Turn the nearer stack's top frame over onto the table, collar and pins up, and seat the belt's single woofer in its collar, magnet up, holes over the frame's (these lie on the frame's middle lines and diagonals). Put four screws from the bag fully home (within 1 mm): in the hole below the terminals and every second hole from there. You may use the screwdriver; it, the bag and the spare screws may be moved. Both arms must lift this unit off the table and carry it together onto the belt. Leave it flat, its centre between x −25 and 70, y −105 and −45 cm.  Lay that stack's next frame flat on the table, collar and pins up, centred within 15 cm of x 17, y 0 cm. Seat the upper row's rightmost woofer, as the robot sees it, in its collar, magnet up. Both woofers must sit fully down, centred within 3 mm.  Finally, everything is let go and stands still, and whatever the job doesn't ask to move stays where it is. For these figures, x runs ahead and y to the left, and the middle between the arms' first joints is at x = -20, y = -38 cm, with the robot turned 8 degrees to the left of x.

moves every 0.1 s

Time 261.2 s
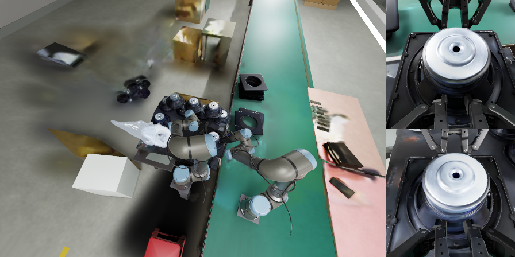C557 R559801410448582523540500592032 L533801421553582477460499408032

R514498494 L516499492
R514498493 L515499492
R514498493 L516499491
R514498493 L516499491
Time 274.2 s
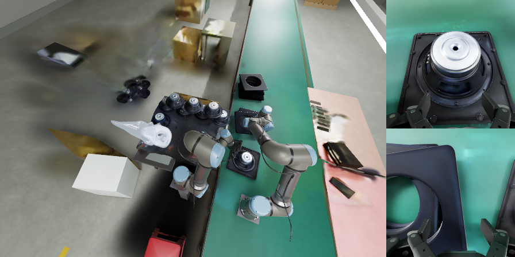C557 R641806446495600502479501402087 L600815385550584480460502408087

R497499505500493498500
R497500503500495499500
R498500501
hold
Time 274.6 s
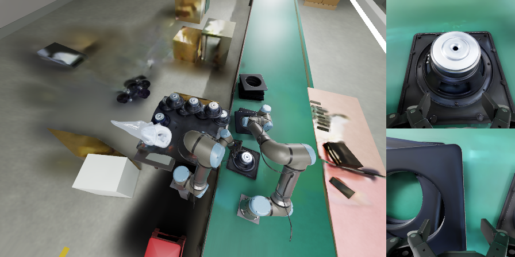C557 R640805447496600502484502401087 L600815385550584480460502408087

hold
hold
hold
R500506500500499500488
R500512500500499500488
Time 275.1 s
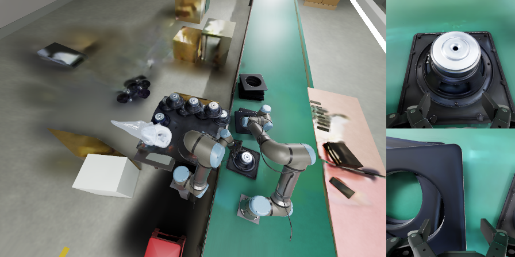C557 R640806447496600502485502401081 L600815385550584480460502408087

R501515500501499500489
R501515500500499501500
R502516500500498501500
R502515500
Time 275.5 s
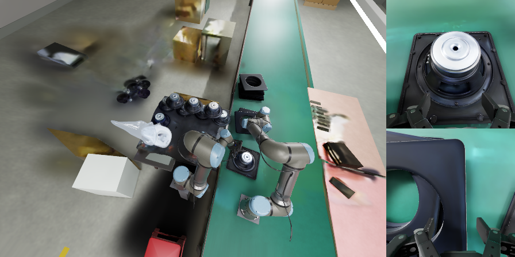C557 R640812447495600502487502401075 L600815385550584480460502408087

R502514500501498500500
R502515499
R502515499500498500500
R503515500
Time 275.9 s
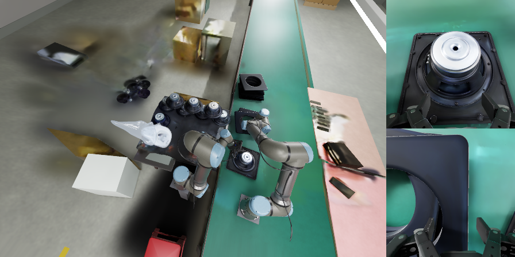C557 R641817447496600503489502401075 L600815385550584480460502408087

R502516500500498500500
R502515500
R501509499
R501503500
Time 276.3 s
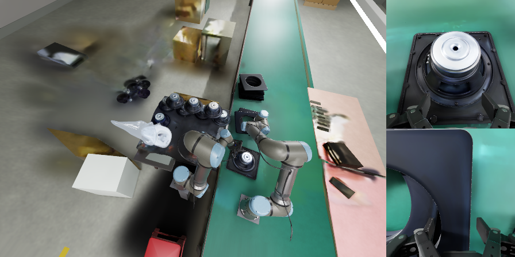C557 R641821447496600503490502401075 L600815385550584480460502408087

R501499500500500500460
R501498500500500500460
R501492500500500500460
R501486501500500500460
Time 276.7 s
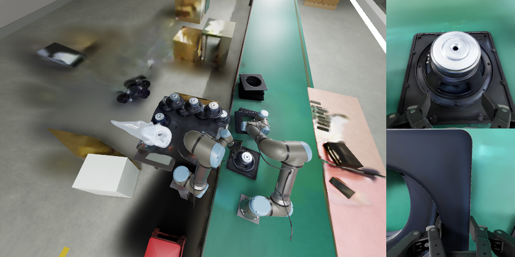C557 R641820446496600502490502400048 L600815385550584480460502408087

R501481501501500500460
R501480501501500500460
R501482501501500500460
R501483501
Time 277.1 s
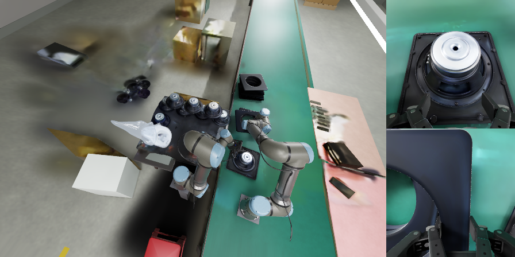C557 R641815446496600502490502400048 L600815385550584480460502408087

R501482501
R501480501
R501480501
R501480501
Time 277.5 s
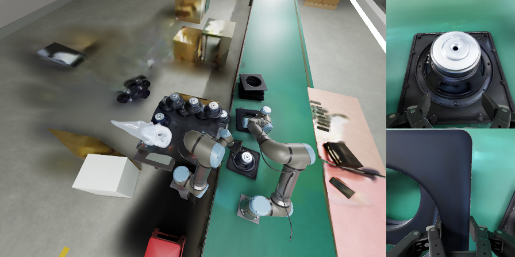C557 R641809446496600502491502400048 L600815385550584480460502408087

R501481501
R501483501
R501489501
R501494501
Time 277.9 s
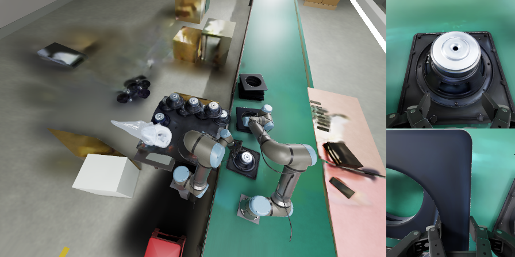C557 R641804446496600502491502400048 L600815385550584480460502408087

R501497501
R501497501
R501498501
R501498501
R501498500
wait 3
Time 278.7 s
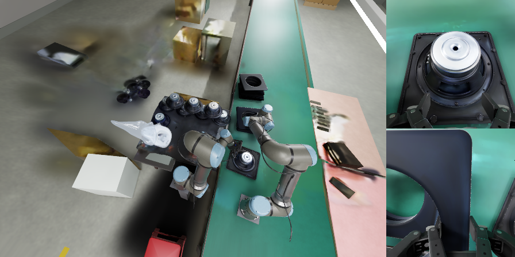C557 R641803447495600503490502400048 L600815385550584480460502408087

hold
R499498498499500501490
R496489492498501504490
R492475483497503507490
R488459474496505511490
R483446464495506514490
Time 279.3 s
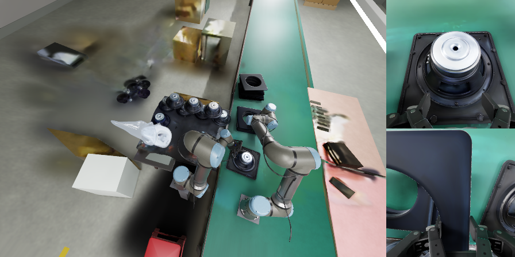C557 R638794440486599499487497401048 L600815385550584480460502408087

R479434455493507518490
R474422447493509520490
R472413440491511522490
R468404433491512524490
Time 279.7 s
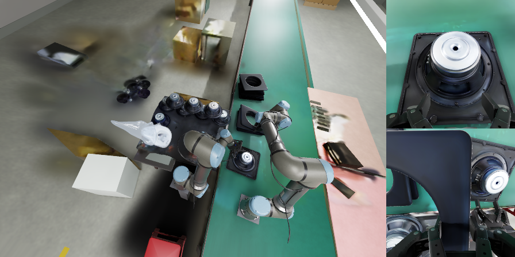C557 R629766420461592493478483404048 L600815385550584480460502408087

R467398429490513525490
R464394426491514526490
R464393426491515526490
R464395426491515526490
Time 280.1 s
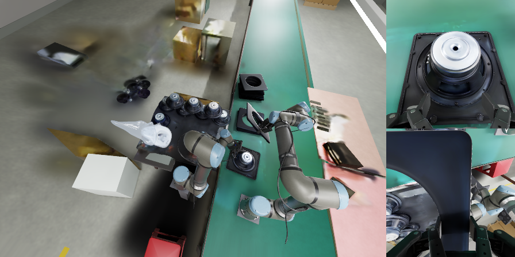C557 R616728394432573493470464412048 L600815385550584480460502408087

R467399428491515525490
R469404433492515523490
R472413438493514521490
R474423445493513519490
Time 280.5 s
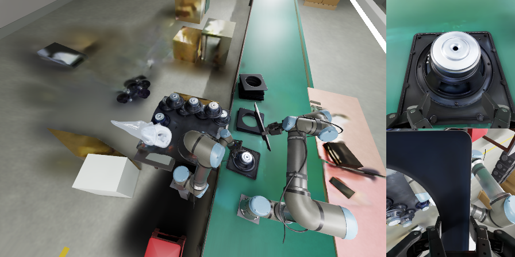C557 R605695370414551500468446422048 L600815385550584480460502408087

R479435453494511517490
R483448462495510514490
R488462472497507511490
R492477483498505507490
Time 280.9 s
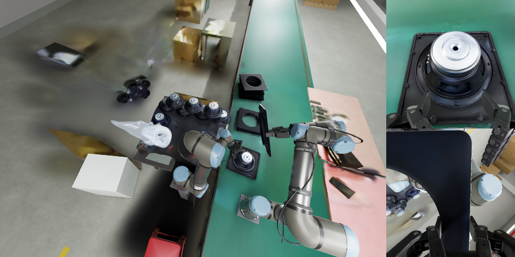C557 R600678357407537508469437428048 L600815385550584480460502408087

R497490493499502503490
R499497498
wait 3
L500498499499499500500
L502494498496497499500
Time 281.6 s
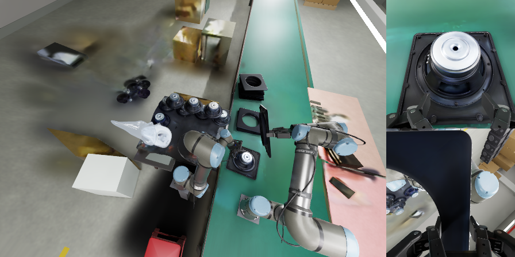C557 R599675355407534509470436429048 L600815384550584480461501408087

L505486497492493498500
L508478497488490496500
L510469496484486495500
L511461495479484494500
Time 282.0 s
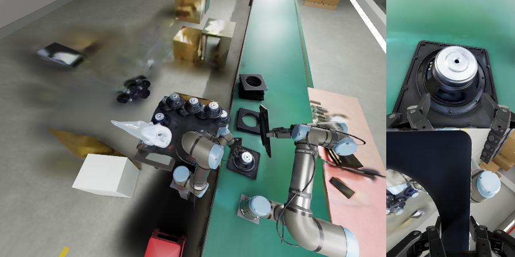C557 R599675355407534509470436429048 L603807383557578473473487405087

L512453495475481494500
L513445496472480494500
L513437496469478494500
L512429498466478494500
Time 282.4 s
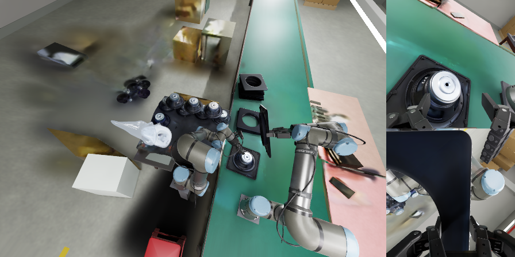C557 R599675356407534509470436429048 L607790381568564465492459409087

L510423500463477493500
L508418503461478493500
L505413505459479493500
L503410507458480493500
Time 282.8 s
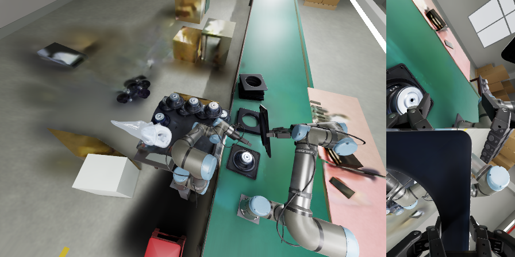C557 R599675356407534509470436429048 L610761381583540461509421439087

L499408510457482493500
L495408512457484492500
L491408515457486491500
L488411515458487491500
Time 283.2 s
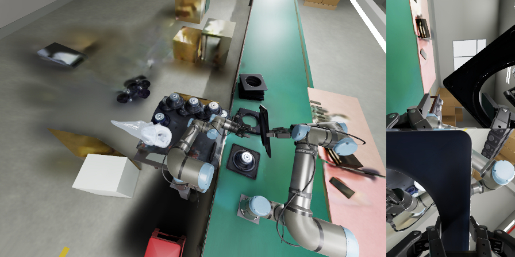C557 R599675356407534509470436430048 L608724385594507467506400498087

L485415516460490491500
L483421516463492490500
L481428516465494489500
L480436516468495490500
